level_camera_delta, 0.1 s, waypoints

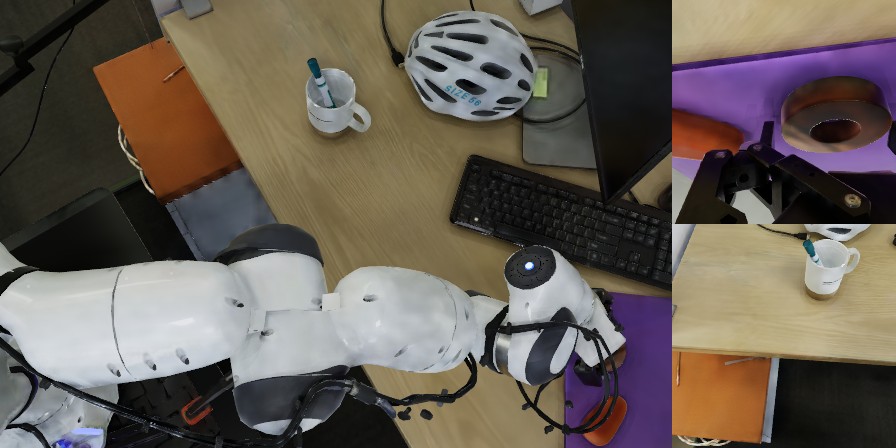R 452 1146 232, 56 81 -16, 27 0 96, 88. Camera 1167, 0 93 37, 100 0 0

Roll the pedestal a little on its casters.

R493473502500500500501
